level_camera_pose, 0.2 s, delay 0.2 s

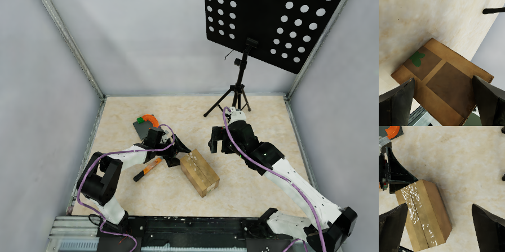R 106 725 394, -32 61 73, 95 23 22, 89. L -49 910 418, 73 64 24, 53 -76 37, 77. Camera 986, -2 84 54, 100 3 0
R526681349468561573595523522089 L488728355573564524553424537077

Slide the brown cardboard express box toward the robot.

L490727351571564530553424537076
